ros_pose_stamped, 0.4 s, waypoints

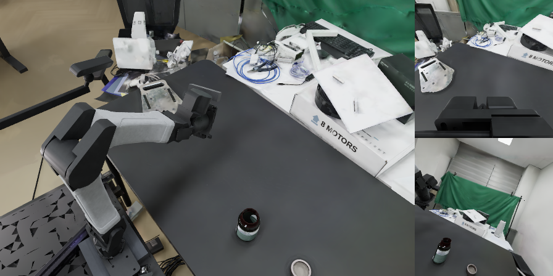R 413 112 175, 73 37 -57, 46 -89 0, 0. Camera 28 -381 862, 40 51 -76, 79 -62 0
pose: {position: {x: 0.4134, y: 0.1117, z: 0.1746}, orientation: {x: -0.861, y: -0.208, z: -0.450, w: 0.108}}
gripper: {position: 0.0000}

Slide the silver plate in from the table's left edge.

pose: {position: {x: 0.3893, y: 0.2760, z: 0.1525}, orientation: {x: -0.852, y: -0.310, z: -0.398, w: 0.140}}
